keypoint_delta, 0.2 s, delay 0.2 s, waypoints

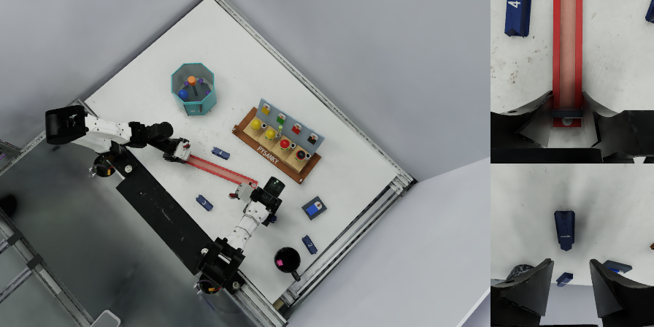R 91 1420 132, 2 100 2, 52 -3 85, 51. L -238 1468 356, 71 64 -29, -37 -1 -93, 40. Camera 1487, 0 98 22, 100 0 0

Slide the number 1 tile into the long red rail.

R498504497493498491498502499 L500500499516500540485500466
